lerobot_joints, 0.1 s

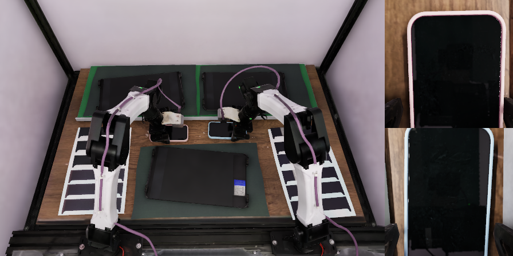R joints 16 128 98 -52 -20 -70, 422 -122 22, 3 36 -93, 100 -4 1, 87. L joints -14 130 99 -54 21 76, 421 136 14, -1 -36 -93, -100 2 0, 88. Camera -161 38 953, 54 0 -84, -2 -100 -1
{"right_j1.pos": 16.3, "right_j2.pos": 128.3, "right_j3.pos": 97.9, "right_j4.pos": -52.1, "right_j5.pos": -20.3, "right_j6.pos": -70.2, "right_grip.pos": 99, "left_j1.pos": -14.4, "left_j2.pos": 129.9, "left_j3.pos": 98.8, "left_j4.pos": -54.1, "left_j5.pos": 21.4, "left_j6.pos": 75.9, "left_grip.pos": 100}

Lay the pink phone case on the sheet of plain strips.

{"right_j1.pos": 16.3, "right_j2.pos": 129.7, "right_j3.pos": 94.2, "right_j4.pos": -48.8, "right_j5.pos": -19.8, "right_j6.pos": -70.3, "right_grip.pos": 100, "left_j1.pos": -14.6, "left_j2.pos": 130.6, "left_j3.pos": 99.0, "left_j4.pos": -54.9, "left_j5.pos": 20.2, "left_j6.pos": 75.8, "left_grip.pos": 100}
